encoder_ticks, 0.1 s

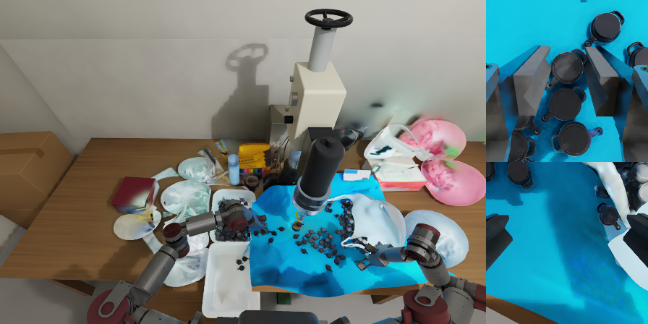R joints 136 -28 -87 -121 84 129 12, 321 -460 159, 30 3 -95, 61 -77 17, 82. L joints 9 93 -12 -54 -77 63 1, 470 -30 106, 14 -45 -88, -95 -31 0, 27. Camera -53 62 1222, 66 3 -75, 3 -100 -1
3590,1733,1057,669,2998,3519,2190,82,2150,3105,1910,1435,1168,2762,2056,27

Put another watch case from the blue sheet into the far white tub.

3590,1733,1057,669,2998,3519,2190,82,2152,3103,1909,1436,1168,2760,2058,11
